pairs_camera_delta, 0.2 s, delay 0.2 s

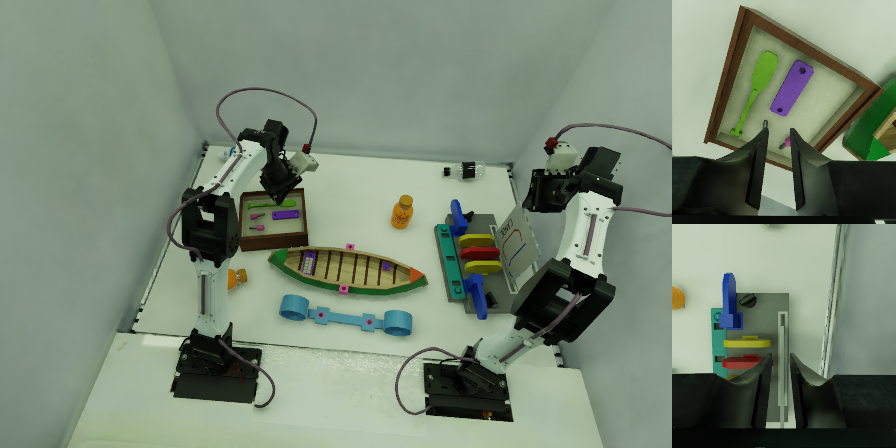R 497 -55 901, -3 -17 98, 100 0 3, 18. L -169 -77 1035, 19 37 91, 56 72 -41, 22. Camera 944, 2 -56 -83

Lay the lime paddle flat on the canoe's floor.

R: position x=+0 y=+0 z=+0 rotation rx=+0.1 ry=+0.0 rz=+0.0 grip=+1 | L: position x=-28 y=-8 z=+53 rotation rx=-4.4 ry=+14.7 rz=+24.0
